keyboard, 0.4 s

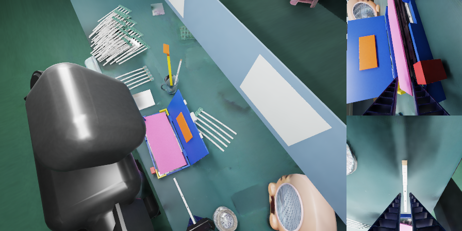R 92 920 -99, -13 95 27, -90 0 -44, 19. L -171 912 390, 84 40 -36, -42 91 2, 27. Camera 969, 0 91 42, 100 0 0

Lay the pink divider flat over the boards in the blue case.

L> a1 f10 w1 i10 e3 j10
